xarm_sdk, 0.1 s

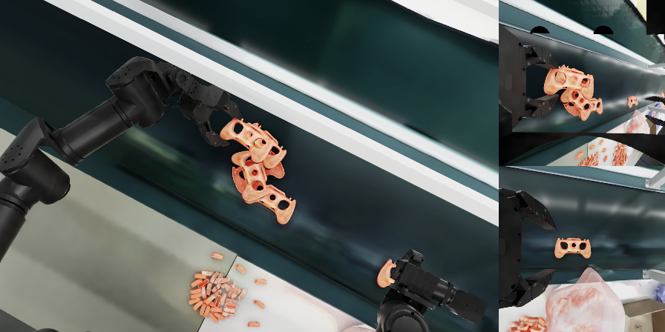R 536 -481 99, 3 -21 -98, -99 -14 0, 101. L 613 95 69, 9 -57 -82, -99 -14 -1, 69. Camera 445 -85 1050, 12 8 -99, 58 -81 0
right.set_servo_cartesian([536.3, -480.6, 98.6, 179.9, -12.2, -81.9])
right.set_gripper_position(798)
left.set_servo_cartesian([612.5, 95.3, 69.2, -179.2, -35.0, -82.6])
left.set_gripper_position(544)

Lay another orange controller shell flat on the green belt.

right.set_servo_cartesian([536.3, -480.8, 98.6, 179.9, -12.2, -81.9])
right.set_gripper_position(797)
left.set_servo_cartesian([611.9, 94.9, 76.6, -179.1, -35.2, -82.7])
left.set_gripper_position(284)
